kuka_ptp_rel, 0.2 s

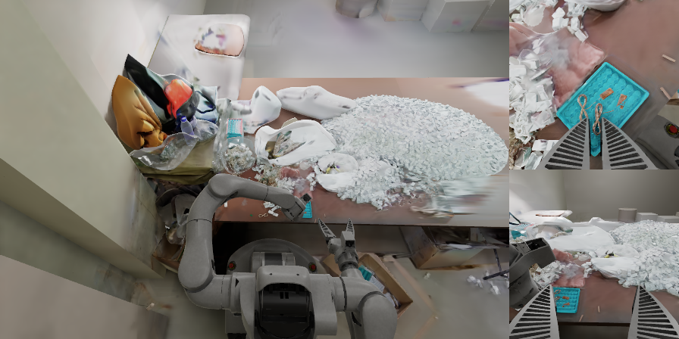R joints -144 5 8 -167 4 -25 7, 349 -260 198, 92 0 -39, 0 -100 -1, 119. L joints -21 7 117 -95 -129 31 53, 480 -109 28, 40 -12 -91, -72 -66 -23, 16. Camera -131 50 1296, 57 3 -82, 2 -100 -3

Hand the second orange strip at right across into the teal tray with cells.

R: GRIP(119.3)
L: PTP_REL {A1 -0.19, A2 0.04, A3 -0.04, A4 -0.09, A5 -0.11, A6 0.02, A7 -0.10}
L: GRIP(16.5)
